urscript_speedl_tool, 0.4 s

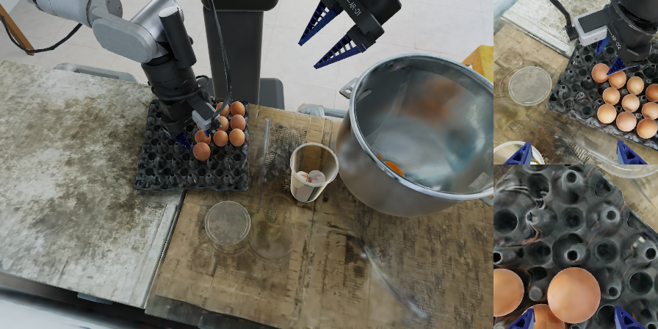R -114 669 406, 24 94 -26, -72 0 -69, 53. L 112 412 430, -71 65 -29, -37 0 93, 57. Camera 783, 0 89 46, 100 0 0

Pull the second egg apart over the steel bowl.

speedl(in_tool([-0.021, 0.002, 0.052, 0.00, -0.01, 0.00]), a=5) # right
rq_move(123) # right
speedl(in_tool([0.001, 0.000, 0.000, 0.00, 0.00, 0.00]), a=5) # left
rq_move(112) # left
